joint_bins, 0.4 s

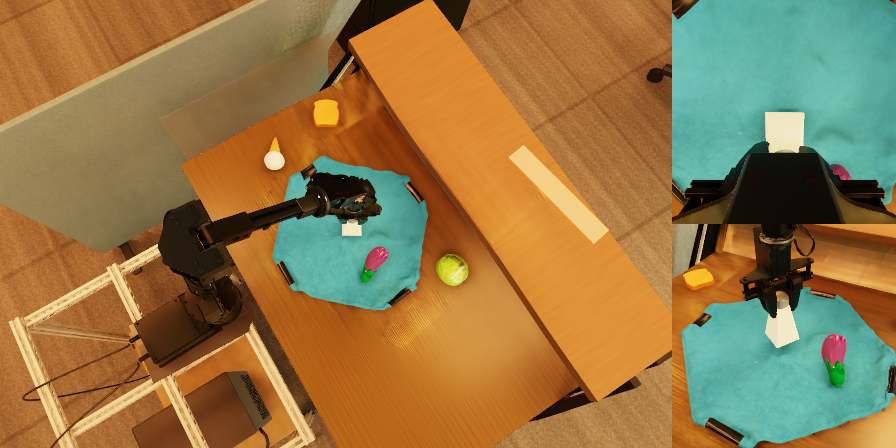R joints -2 6 22 1 59 -60, 300 -10 82, 1 1 -100, 84 -54 0, 23. Camera 126 -223 986, 15 23 -96, 84 -54 0

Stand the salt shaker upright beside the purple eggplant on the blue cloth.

128 132 132 128 120 128 0
